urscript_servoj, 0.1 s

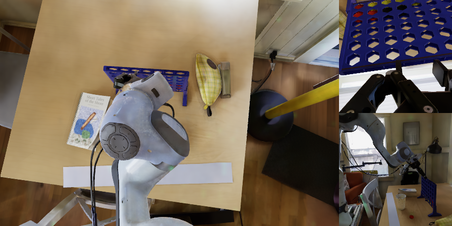R joints 32 7 -26 -131 -38 172 60, 645 101 269, 58 -7 -81, 23 97 9, 49. Camera 420 41 968, 16 -1 -99, -6 -100 0
servoj([0.5640, 0.1306, -0.4493, -2.2847, -0.6666, 2.9957, 1.0469])
rq_move(113)

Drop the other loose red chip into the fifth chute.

servoj([0.5017, 0.0320, -0.3622, -2.3496, -0.2546, 2.8656, 0.8004])
rq_move(114)
